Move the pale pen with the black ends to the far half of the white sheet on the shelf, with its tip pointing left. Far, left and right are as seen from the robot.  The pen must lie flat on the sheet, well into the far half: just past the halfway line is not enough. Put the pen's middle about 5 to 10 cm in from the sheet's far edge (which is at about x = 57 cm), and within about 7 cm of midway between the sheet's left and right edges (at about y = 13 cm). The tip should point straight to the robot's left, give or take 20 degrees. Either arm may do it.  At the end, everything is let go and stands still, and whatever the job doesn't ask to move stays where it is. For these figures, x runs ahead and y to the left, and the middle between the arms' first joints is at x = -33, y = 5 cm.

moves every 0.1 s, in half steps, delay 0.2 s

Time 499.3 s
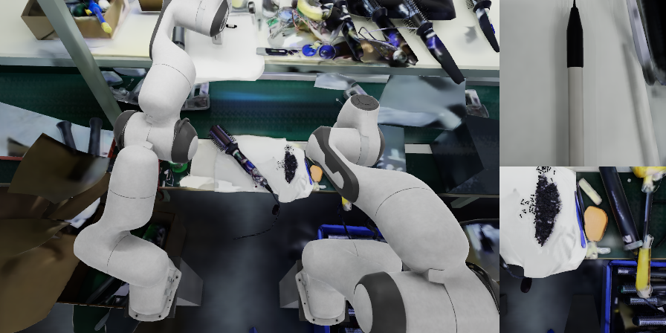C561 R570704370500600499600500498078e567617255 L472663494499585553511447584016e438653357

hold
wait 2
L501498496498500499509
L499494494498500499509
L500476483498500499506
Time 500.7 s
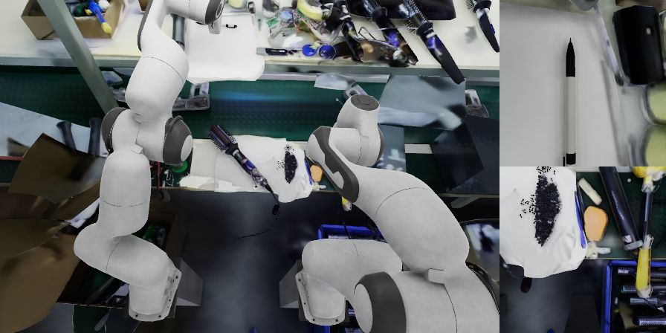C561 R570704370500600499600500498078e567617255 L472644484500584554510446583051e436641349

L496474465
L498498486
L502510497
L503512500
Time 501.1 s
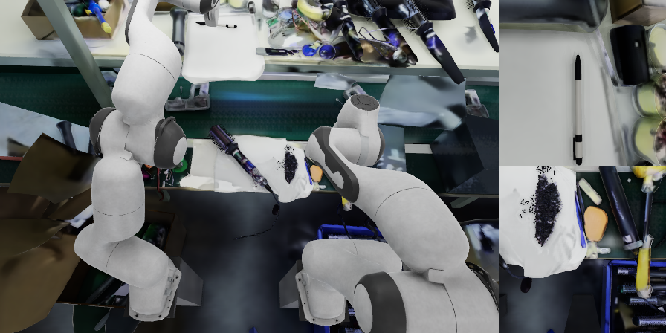C561 R570704370500600499600500498078e567617255 L471633476500585553510447584059e435634343

L503506500
hold
hold
hold
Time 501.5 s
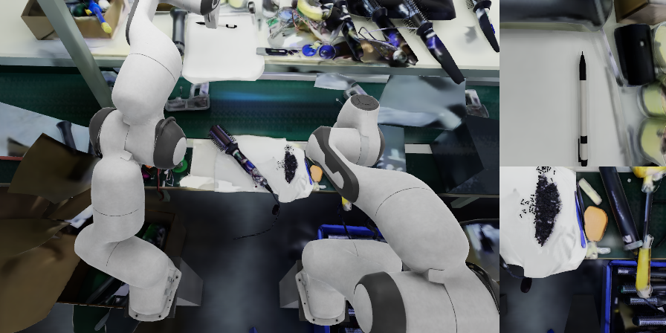C561 R570704370500600499600500498078e567617255 L472635476500585552511448585059e435634342

hold
hold
hold
hold
hold
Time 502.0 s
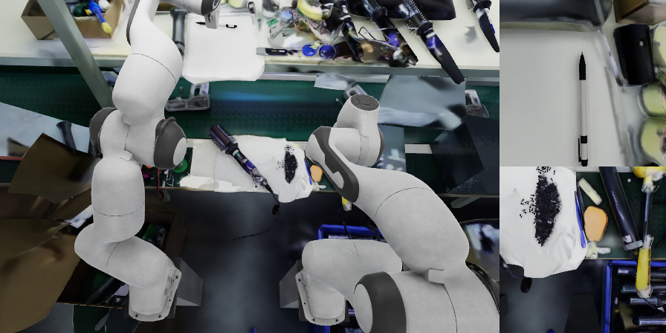C561 R570704370500600499600500498078e567617255 L472635476499585552511448585059e435634342

hold
hold
hold
hold
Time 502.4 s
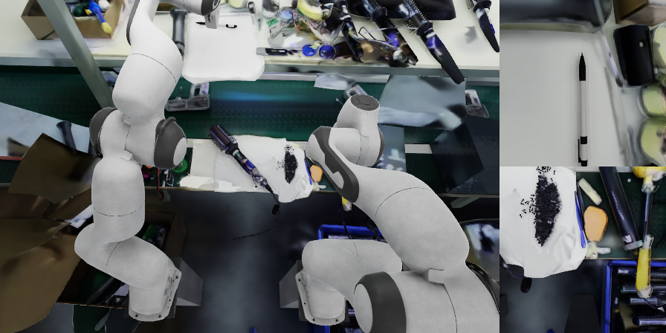C561 R570704370500600499600500498078e567617255 L472635476499585552511448585059e435634342

hold
hold
hold
hold
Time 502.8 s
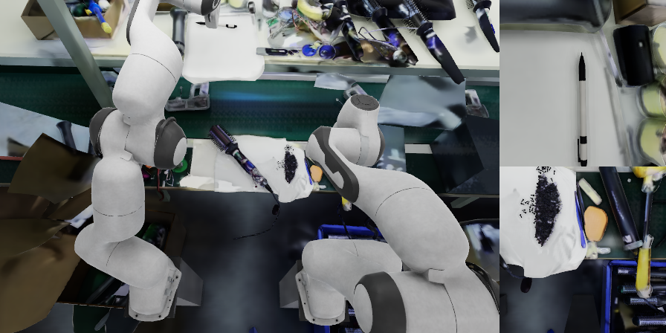C561 R570704370500600499600500498078e567617255 L472634476499585553511448585059e435634342

hold
hold
hold
hold
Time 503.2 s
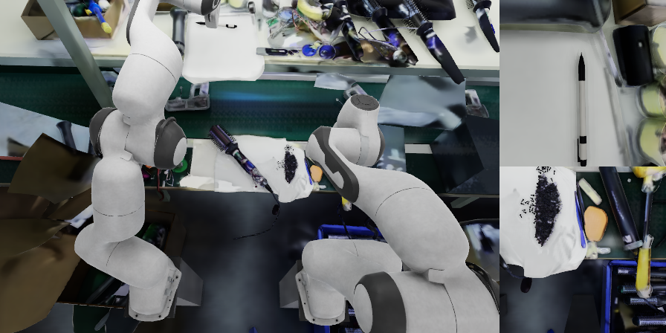C561 R570704370500600499600500498078e567617255 L472634476499585553511448585059e435634342

done
